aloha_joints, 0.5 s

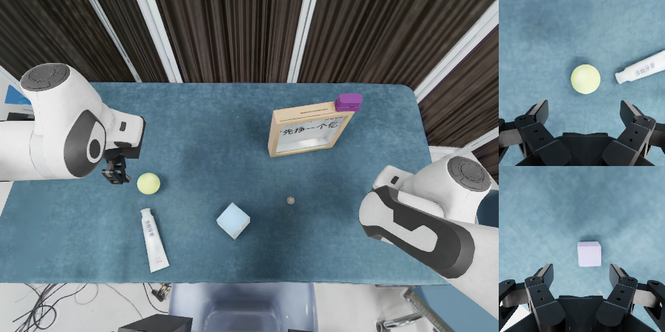R joints -5 4 -9 -150 1 154 -115, 425 -357 98, 1 -1 -100, 83 -56 2, 68. L joints -12 -2 21 -140 2 137 49, 472 327 183, 0 1 -100, -100 -8 0, 85. Camera 222 -7 835, 39 3 -92, 10 -99 1
[-0.202, -0.040, 0.363, -2.439, 0.028, 2.399, 0.847, 1.00, -0.085, 0.063, -0.161, -2.617, 0.010, 2.693, -2.012, 0.80]

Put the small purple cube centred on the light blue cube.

[-0.202, -0.040, 0.363, -2.439, 0.027, 2.399, 0.848, 1.00, -0.096, 0.147, -0.152, -2.567, 0.061, 2.713, -2.088, 0.80]
